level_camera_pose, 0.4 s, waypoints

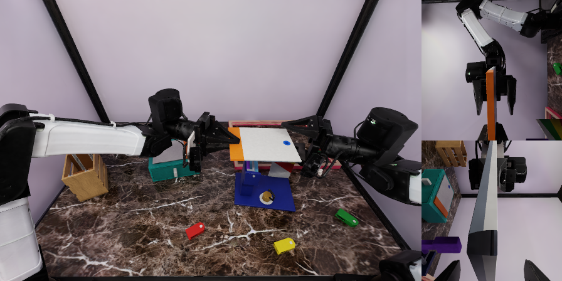R 180 288 353, -94 0 35, 0 -100 1, 60. L 55 287 330, 93 -1 -38, 1 100 0, 5. Camera 581, -1 65 76, 100 1 0
R545572338406500535500400501060 L514572332593499462501600500005

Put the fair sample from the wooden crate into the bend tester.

R545571339407499536501400501060 L514572332593499462501600500000
